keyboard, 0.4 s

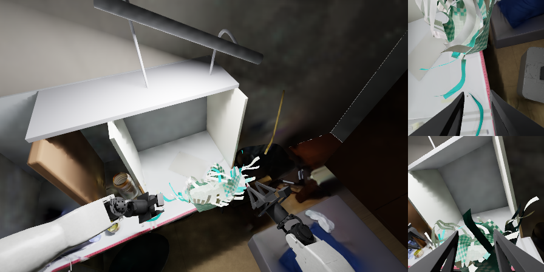R 192 661 327, -57 -5 82, 75 36 55, 49. L -185 779 296, 56 76 32, 25 20 -95, 36. Base. Camera 958, 0 74 67, 100 0 0

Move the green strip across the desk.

R> d6 r2 s30 i10 q10 j7 L> a26 f27 w2 k2 q7 j1
